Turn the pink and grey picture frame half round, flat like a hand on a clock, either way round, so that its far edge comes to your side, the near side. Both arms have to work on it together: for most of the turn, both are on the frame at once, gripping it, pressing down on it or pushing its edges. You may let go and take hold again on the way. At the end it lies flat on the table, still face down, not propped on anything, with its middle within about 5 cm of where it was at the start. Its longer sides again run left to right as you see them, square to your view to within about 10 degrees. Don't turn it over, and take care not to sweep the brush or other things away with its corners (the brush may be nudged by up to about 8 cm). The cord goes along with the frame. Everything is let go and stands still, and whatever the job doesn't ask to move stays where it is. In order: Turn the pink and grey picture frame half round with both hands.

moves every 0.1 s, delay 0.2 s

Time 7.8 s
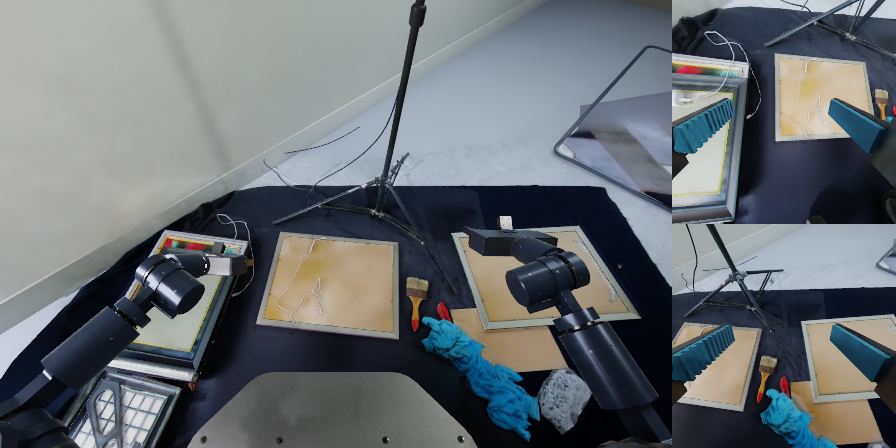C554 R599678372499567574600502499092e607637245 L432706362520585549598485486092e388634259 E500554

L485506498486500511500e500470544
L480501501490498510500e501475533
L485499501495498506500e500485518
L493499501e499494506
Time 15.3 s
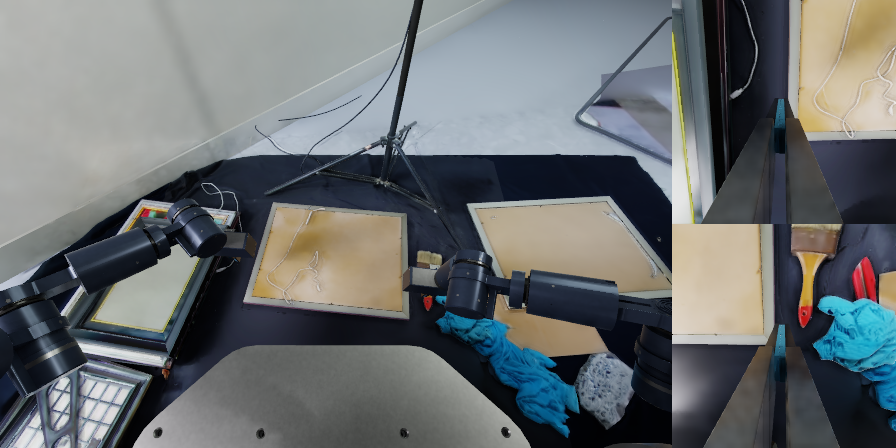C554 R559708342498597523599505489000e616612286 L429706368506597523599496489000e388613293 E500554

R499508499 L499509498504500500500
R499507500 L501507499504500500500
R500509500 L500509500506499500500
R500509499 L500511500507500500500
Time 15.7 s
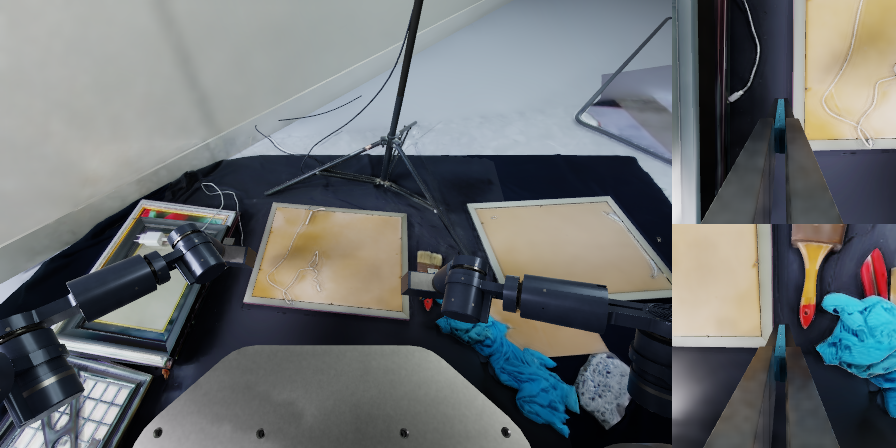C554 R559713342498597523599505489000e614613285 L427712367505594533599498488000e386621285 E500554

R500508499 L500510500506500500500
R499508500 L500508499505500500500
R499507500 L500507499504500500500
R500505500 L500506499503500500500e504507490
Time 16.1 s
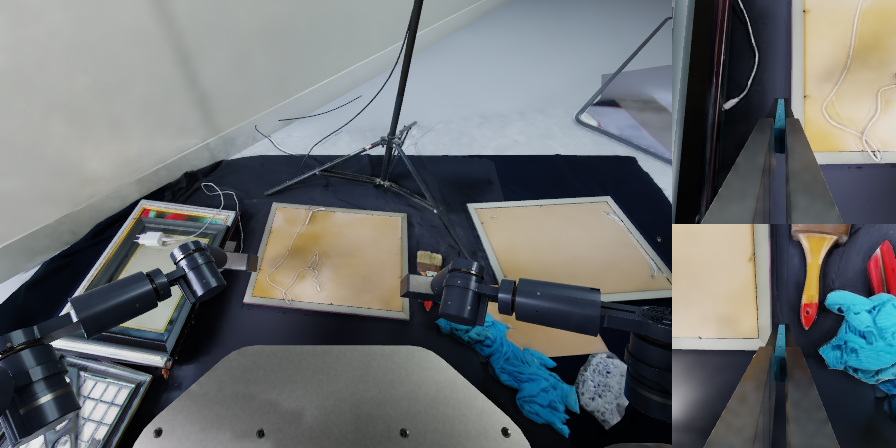C554 R559717342498597523599505489000e612615285 L428715369506590543599499489000e386625280 E500554

R500505500 L500505500503500500500e505507490
R500505500 L500505500503500500500
R500504500 L501504500503500500500
R500504500 L501504500503500500500
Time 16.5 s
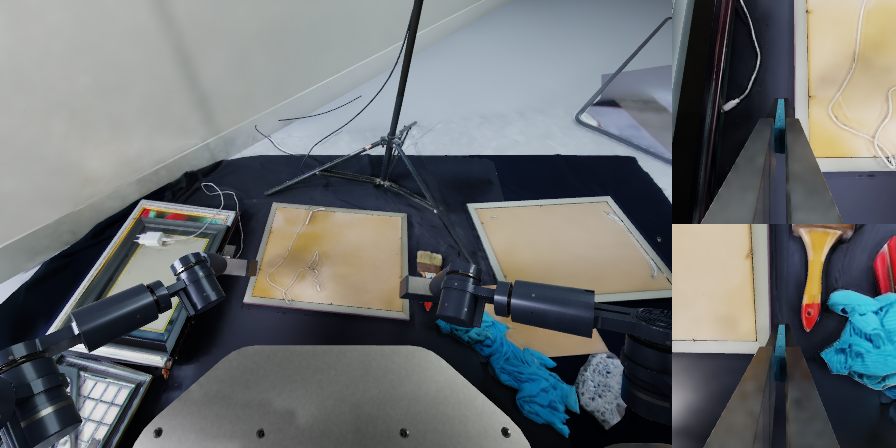C554 R559719342498597524599505489000e611615284 L428718369505588547599500489000e386627276 E500554

R499504499 L500504500503500500500
R499503499 L500504499
R500503500 L500503500502500500500
R500503500 L500502500
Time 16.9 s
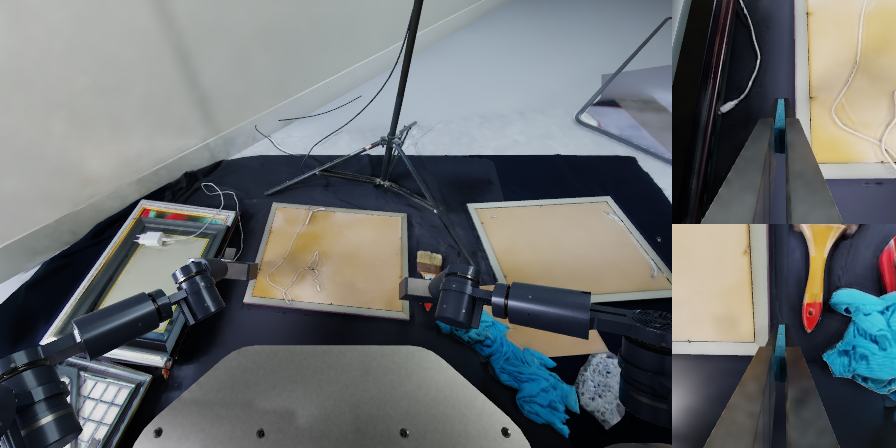C554 R559721342498597524599505490000e610616284 L428719369505586551599500489000e387629274 E500554

R500503500 L500503499502501500500
R500502500 L501502500
R500502500 L500502500502500500500
R500502500 L500502500
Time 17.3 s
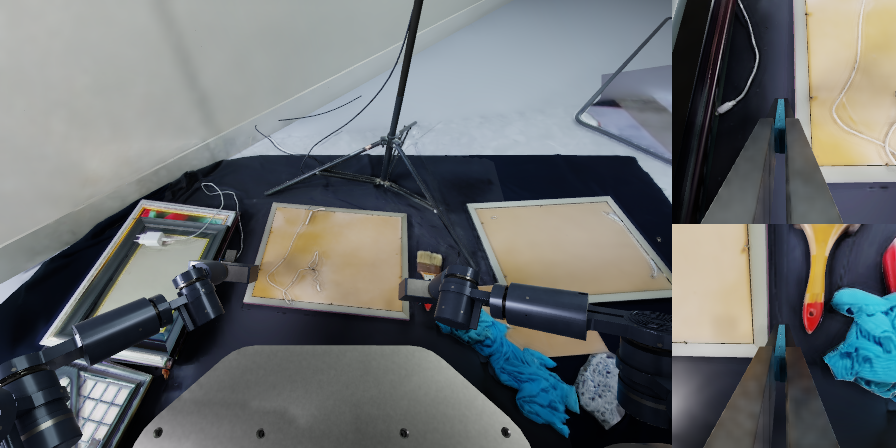C554 R559722342498597524599504490000e609616284 L428720369506584553599500489000e387630273 E500554

R500502500 L500503499501500500500
R500502500 L500502500502500500500
R500502500 L500502500
R500502499 L501502500501500500500
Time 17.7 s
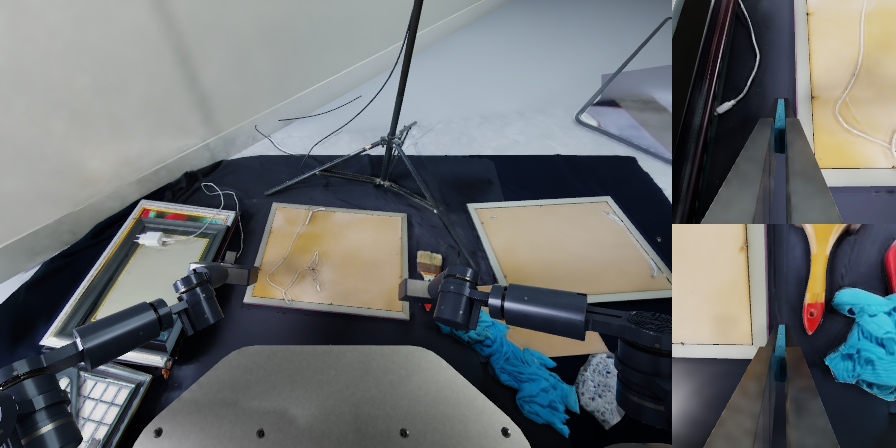C554 R559723343498597524599504490000e608616284 L428721369506583555599501489000e387630272 E500554

R499503499 L500502500502500500500
R499503500 L500503500
hold
hold
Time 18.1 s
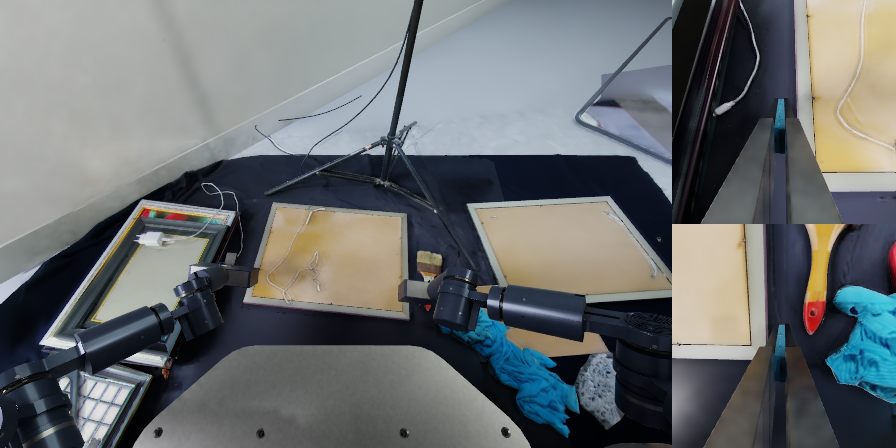C554 R559724342498597524599504490000e608617283 L428722369505582557599501489000e388631270 E500554

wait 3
R500501499 L500500500
L500501500
R500502500 L501502500
R499502500 L501502500
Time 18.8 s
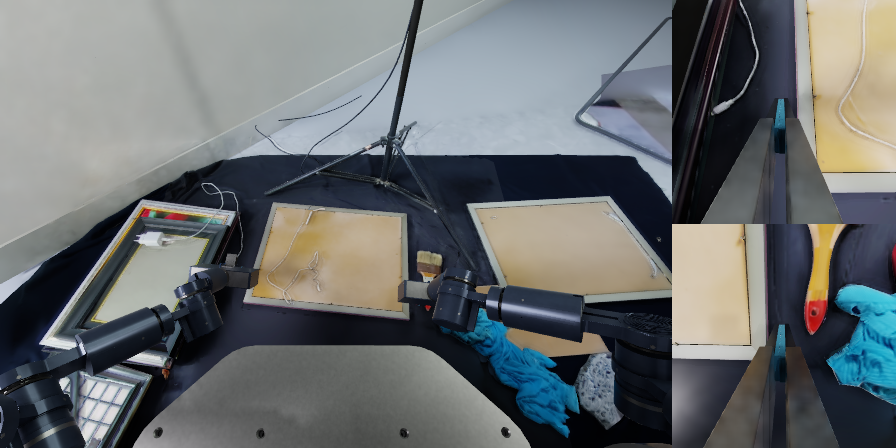C554 R559725342498597524599504490000e607617283 L428723369506582557599501489000e388631270 E500554

R499502499 L500502500501500501500
R500502499 L500502500
R500503500 L500502500
R500503500 L500503500
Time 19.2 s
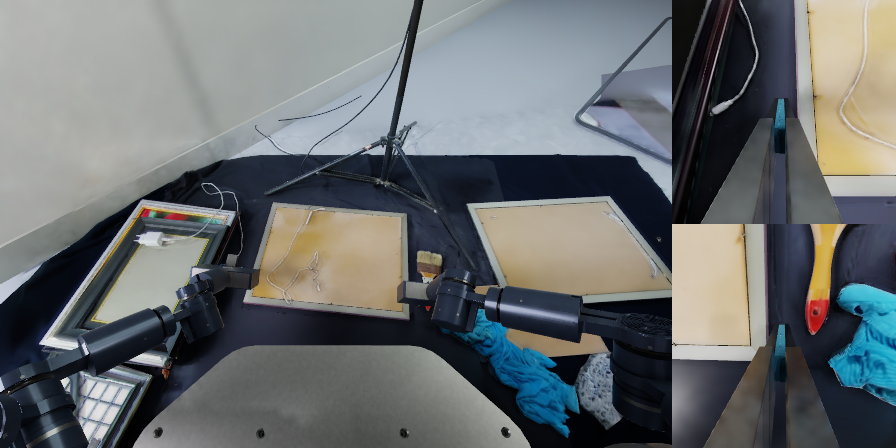C554 R559725342498597524599504490000e607617283 L428724369505581558599502489000e389631270 E500554

R499502499 L501503500
R499502499 L501502500
R499503499 L500502500
R500503500 L500502500
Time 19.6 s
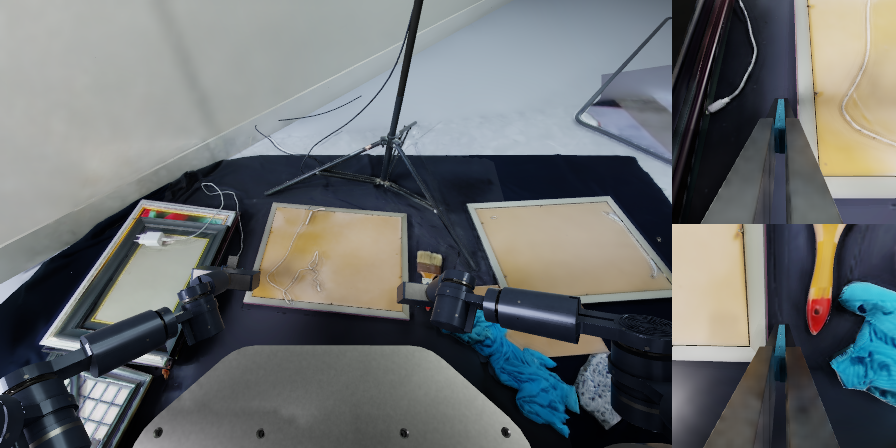C554 R558726342498597524599504490000e606617283 L428725369505581558599502489000e390632270 E500554

R500502500 L500502500
R500502499 L500502500
R499502499 L500502500
R499502500 L501502500
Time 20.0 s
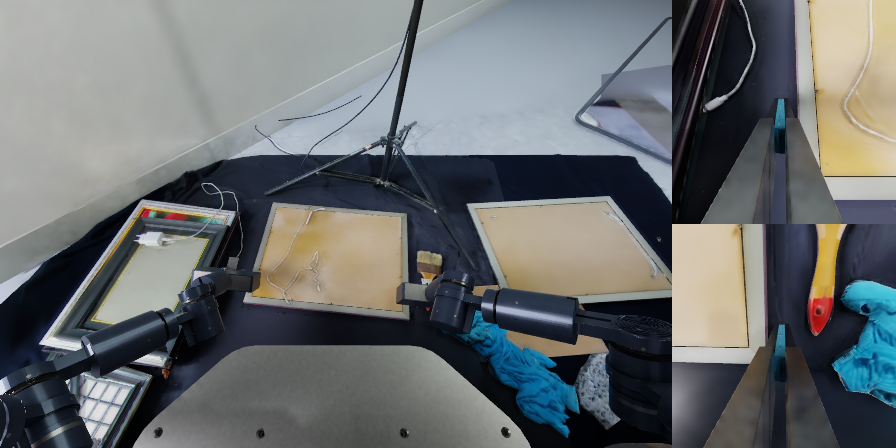C554 R558727342498597524599504490000e605618283 L428726368505581558599502489000e391632270 E500554

R499503499 L501502501
R499503499 L500502500
R500502499 L500502500
R500502500 L501502500501500501500
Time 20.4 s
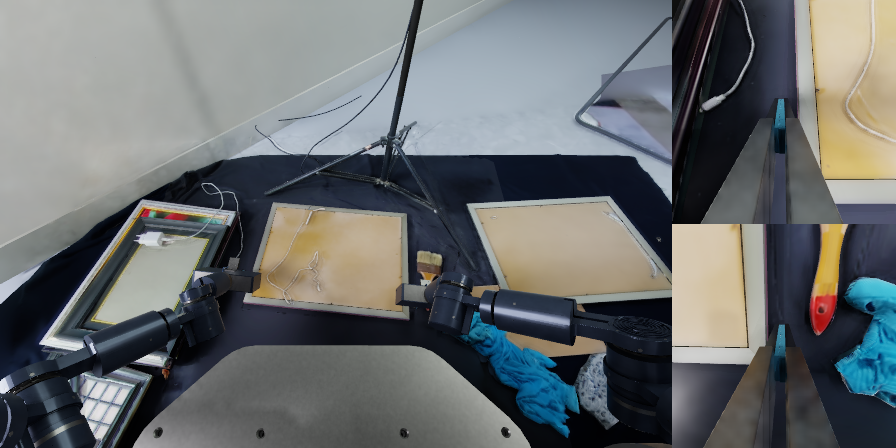C554 R558728342498597524599504490000e604618282 L428727369505581558599502489000e392631271 E500554

R499502500 L501502500
R499502499 L501503500
R500503499 L500503500
R500503499 L500502500
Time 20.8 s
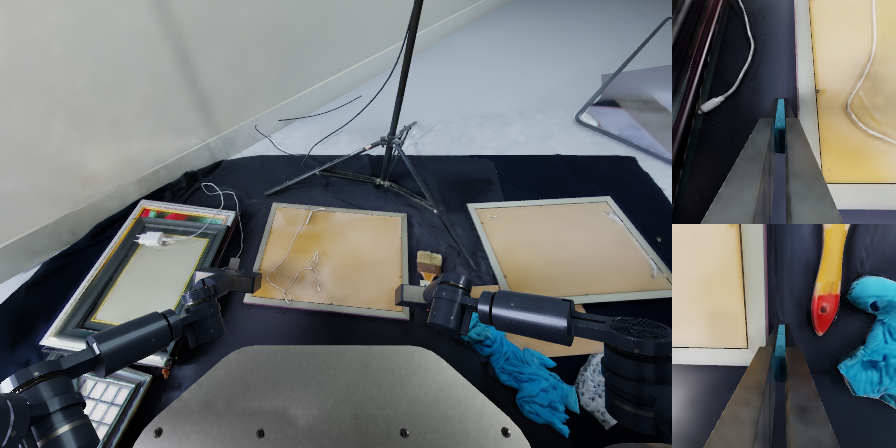C554 R558729342498597524599504490000e604618282 L428728369504581559599503489000e393631271 E500554

R499502500 L500502500
R499502500 L500502500
R500502499 L501502500
R500503499 L501502501
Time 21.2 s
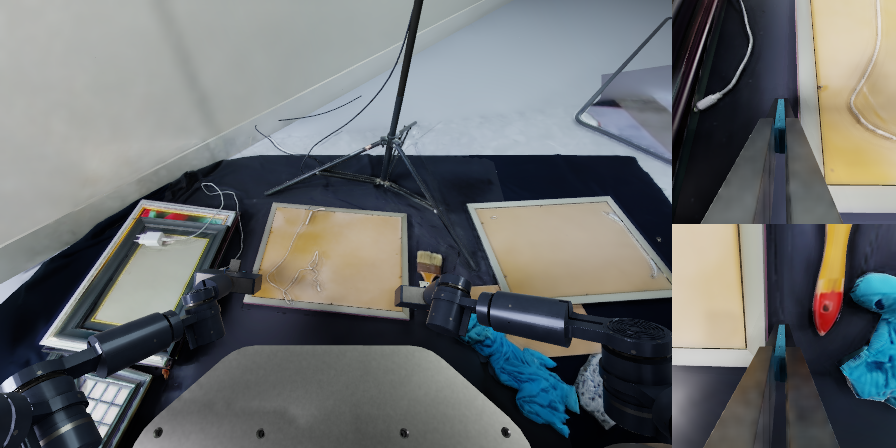C554 R558730342498597524599504490000e603619282 L428729369504581559599503489000e393631271 E500554

R500503499 L500502501
R499502499 L500502500
hold
R500502500 L501501500
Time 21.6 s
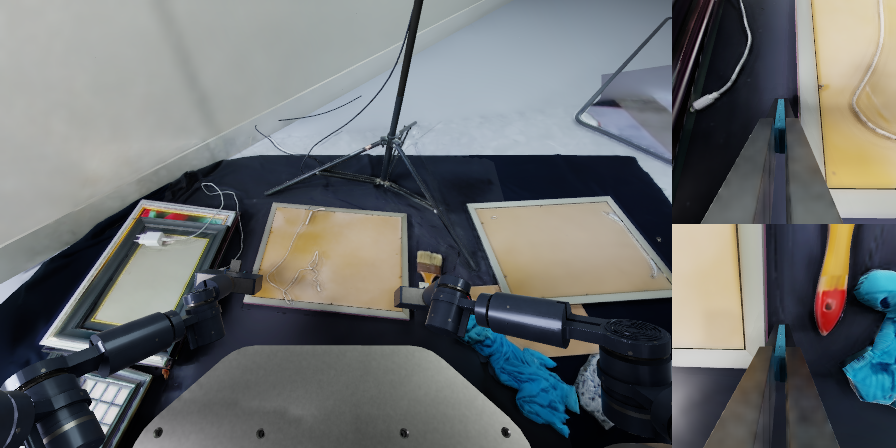C554 R557731341498597524599504490000e602619282 L428730369504581559599503489000e394631271 E500554

R500502500 L500502500
R500502500 L500502500
R500502500 L500502500
hold
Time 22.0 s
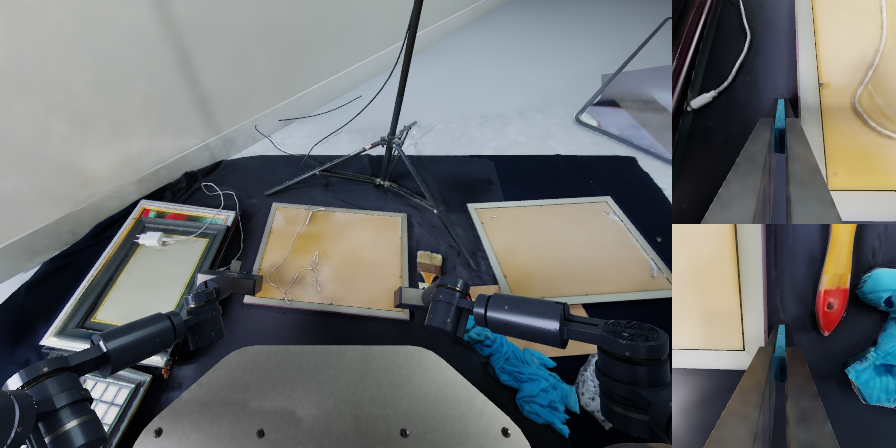C554 R557732341498597524599504490000e601619282 L428731369504581559599503489000e395631271 E500554

R500502500 L500501500
R500502500 L500502500
R500502499
R500502499 L500501500
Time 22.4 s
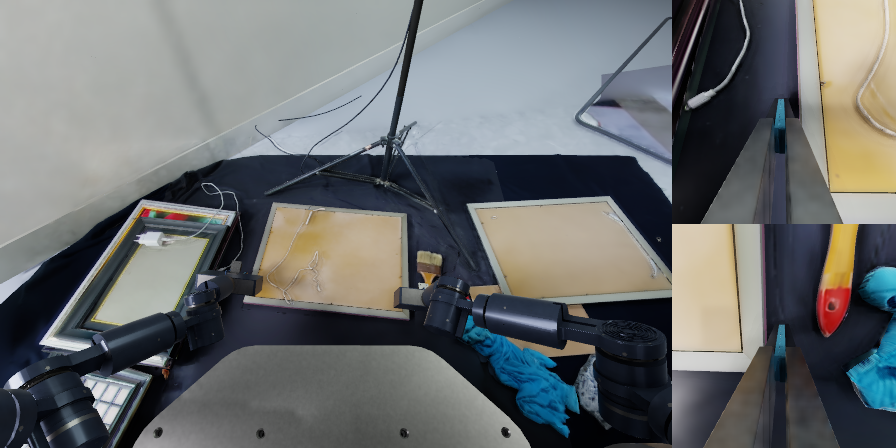C554 R557733342498597524599504490000e601619281 L428731369504581559599503489000e395631272 E500554

R500502500 L500502500
hold
R500502500 L501501500
R500502500 L501502500
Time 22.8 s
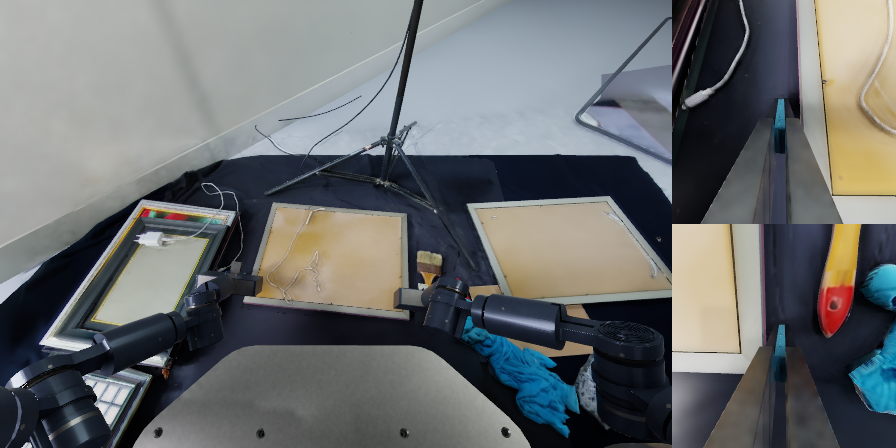C554 R557734341498597524599504490000e600620281 L428732369504581559599503489000e396631272 E500554

R500500500 L500500500
R500500500 L500500500
R503503500
hold
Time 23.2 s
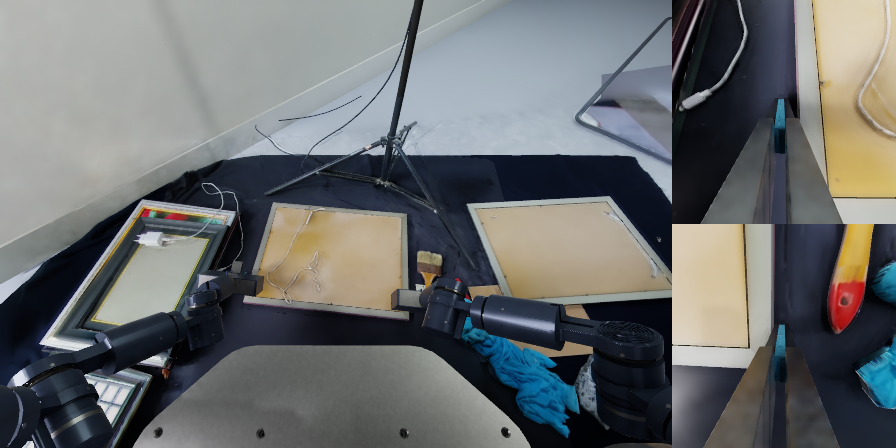C554 R556733341497597524599505491000e600620281 L429732369504581559599503489000e397630273 E500554

hold
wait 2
R498499500 L502498500
R496497500 L504495499
R491497500 L509496499
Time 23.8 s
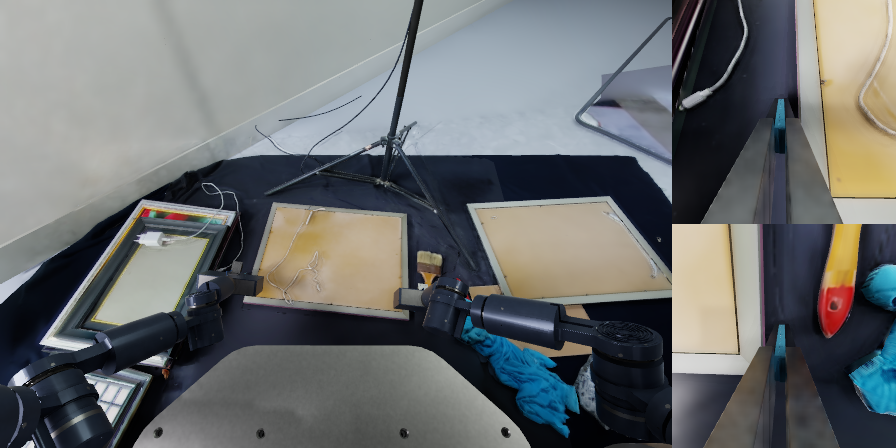C554 R557734341498597524599504490000e599620281 L429732369504581559599503489000e397630273 E500554

R488499501 L512500498
R490499501 L509500499
R496499501499498500500 L505500493496499499500
R499499500499497500500 L503500487492498499500
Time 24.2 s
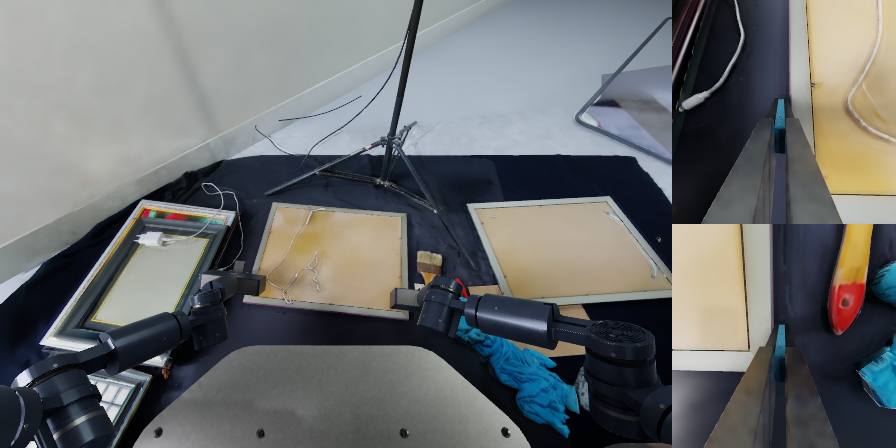C554 R555733341500597523599503489000e597619281 L430731369503581559599504490000e398631272 E500554

R500499500500497500500 L503501485491497498500
R500499500501497500500 L503501487492497498500
R499499500501497500500 L503500487493496499500
R499500500500496500500 L503500486493496499500
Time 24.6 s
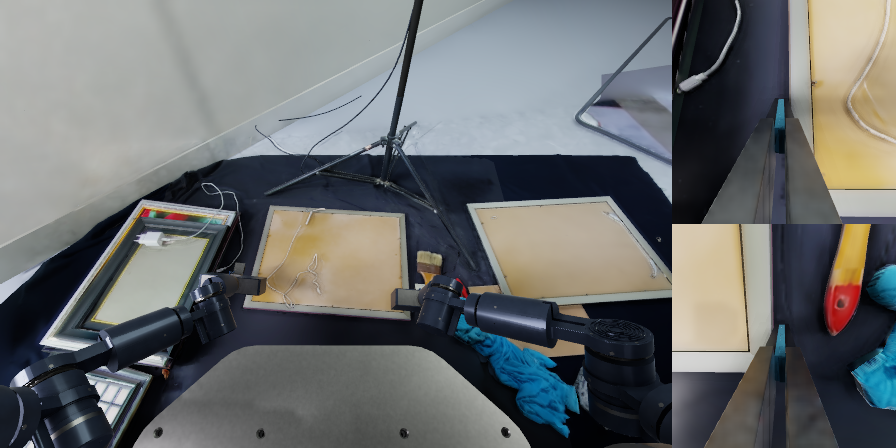C554 R556734341500597522600501492000e597619282 L431732364502587550600503492000e397630273 E500554

R500500500500496500500 L503500485493497499500
R500499501501496500500 L503499486493497499500
R499499500501497500500 L503500488494497499500
R499499501501497500500 L504500488494497499500
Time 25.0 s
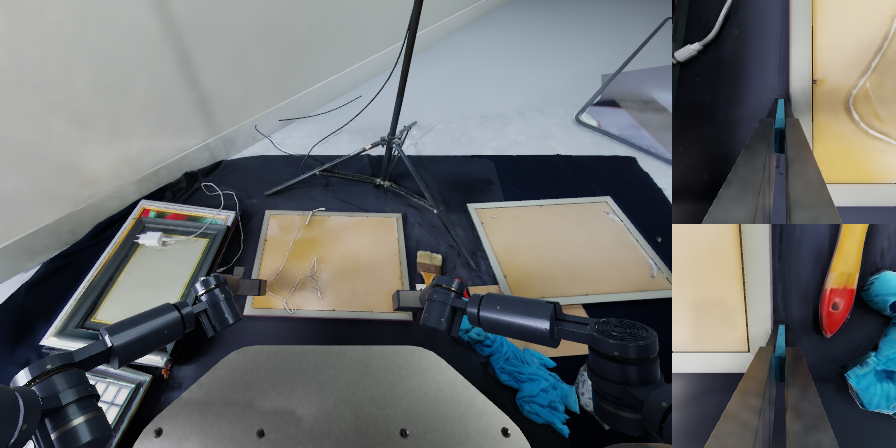C554 R557734341500597523600500497000e598619282 L431732358500591541600502497000e398630273 E500554

R499499501500496500500 L504500486494497499500
R500499501500496500500 L504499486495496499500
R499499502501496500500 L504499486495496499500
R499499501501496500500 L505500486494497499500
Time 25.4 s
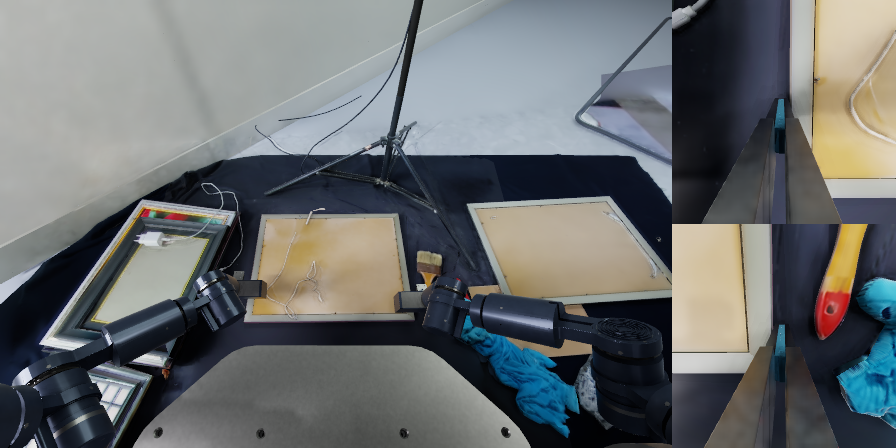C554 R558733341500597523600499502000e600619282 L431732352498595532600501501000e398630273 E500554

R498499501501497500500 L504500489495497499500
R499500502501497500500 L504499489496497499500
R499499502501496501500 L505500487496497499500
R499499502501496501500 L505500486495496499500
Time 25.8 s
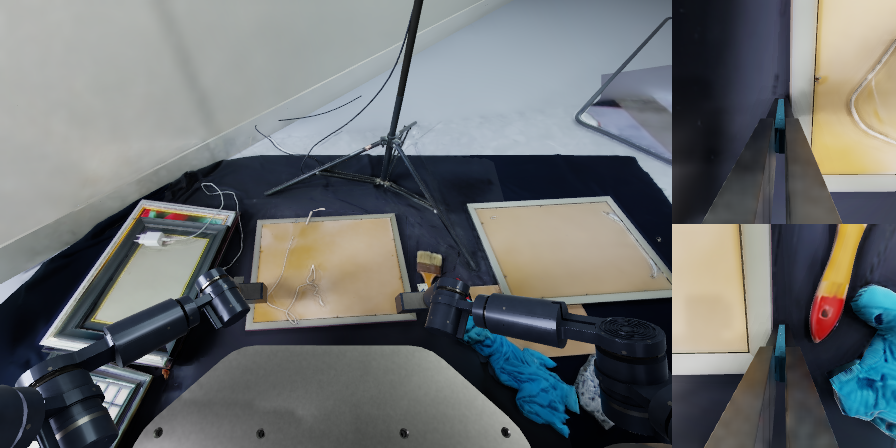C554 R559733341501597524600498505000e601619282 L432732347497597525600501505000e399630273 E500554

R499499502501496500500 L505500486495496499500
R498499502501495500500 L506499486495496498500
R499499502501496500500 L505500487496496498500
R499500503502496500500 L506500487496496498500
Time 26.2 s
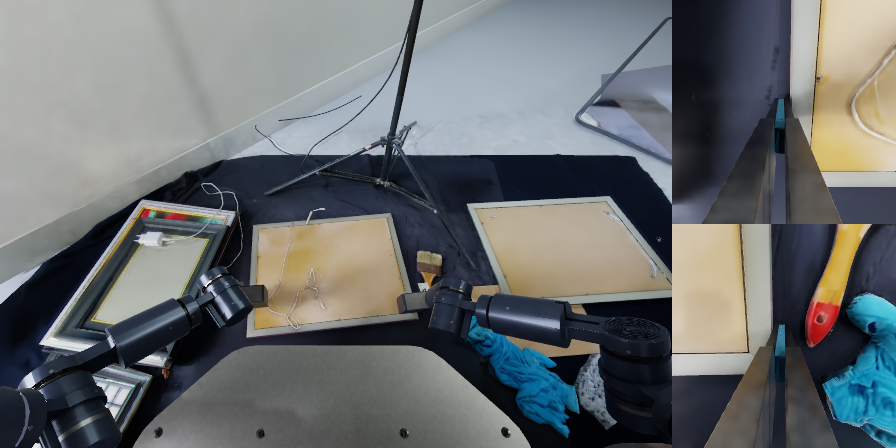C554 R561733342500597525599497511000e602618282 L433732341497598518599501511000e400631272 E500554

R497500503501497501500e501500500 L505500492497498499500e499499502
R497499502501497501500 L505500492497498499500
R498499503501496501500 L505500489496497499500
R498499504502496501500 L506500487496496498500
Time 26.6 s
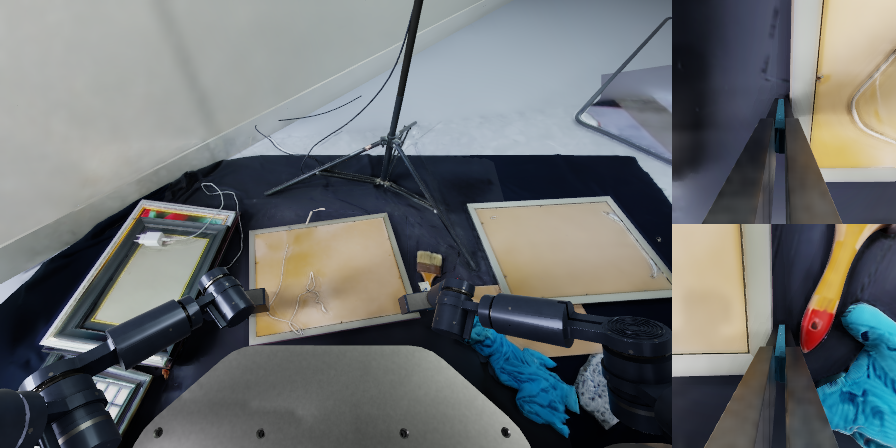C554 R561733343499596526599496515000e603618282 L434733336497599512599501515000e400631271 E500554

R497499502e501500500 L505500493498497498500e498500500
R498500502501497500500 L505500492497497499500
R498500503501496500500 L506500489496497499500
R498499504502495501500 L508500487496496498500
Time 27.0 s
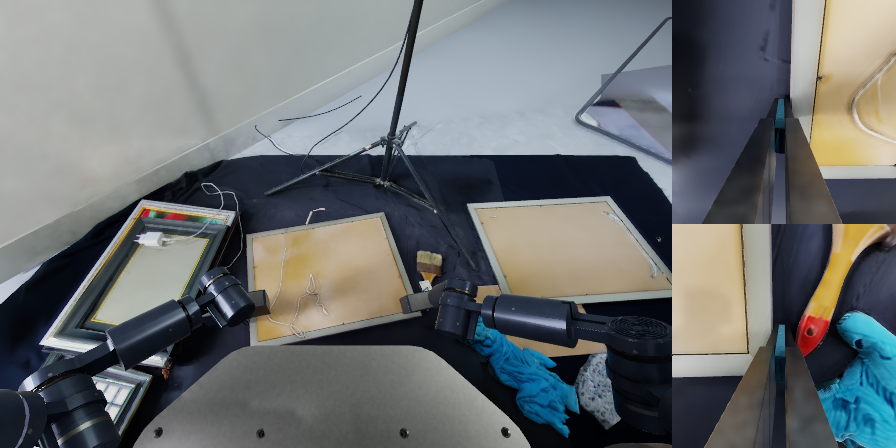C554 R562733345498596528598496520000e604618282 L435733331498600507598500520000e400631271 E500554

R497499503501497501500e502500500 L505500493498497498500e498500500
R497499504501497501500 L506500492498497498500
R497499505502495501500 L507499489496496498500
R498499506503495501500 L508499487495495498500
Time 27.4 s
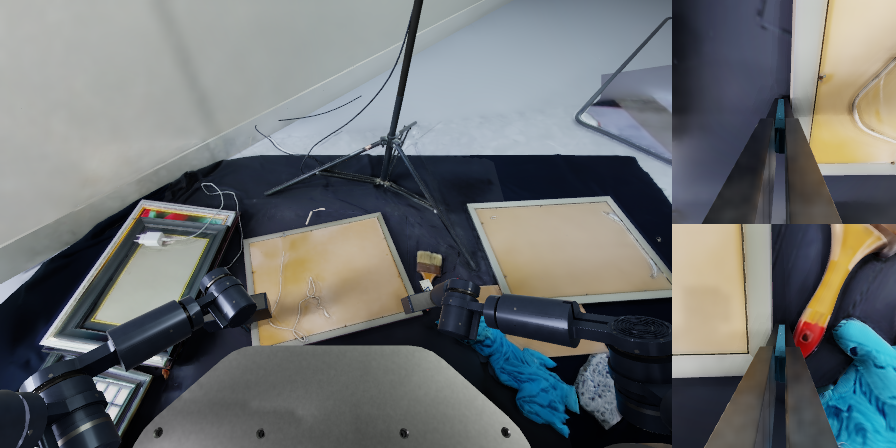C554 R563733346497595530597495524000e605618283 L437733327499600502597500524000e401631271 E500554

R497499503501497501500e501500500 L506500493498497498500e499499501
R497499503501497501500 L506500493498497498500
R497499504502496501500 L506500491497497499500
R497500507503495501500 L509499490496496498500
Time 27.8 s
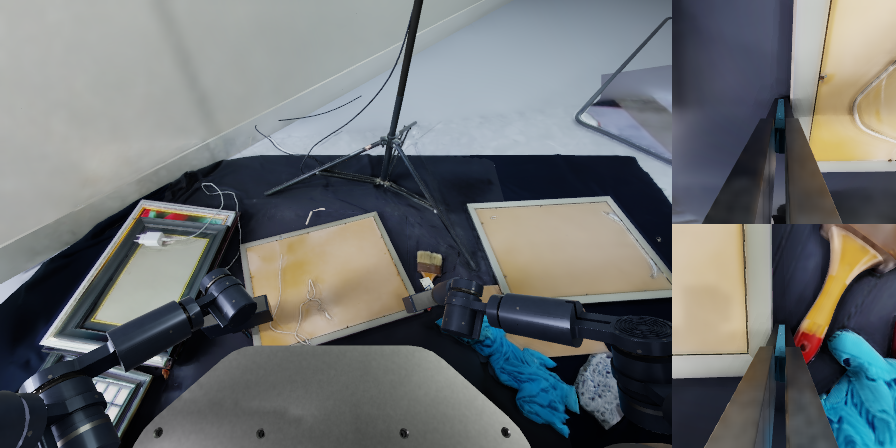C554 R563733348496595532596495529000e606618282 L438733322501600497596500529000e401632271 E500554

R497500505502497501500e500500500 L507499494498497498500e499499502
R497499506503497501500 L508500494498497498500
R497499509504495502500 L510500491497495498500
R497499506503496502500e502500500 L508499495498497498500e500499502
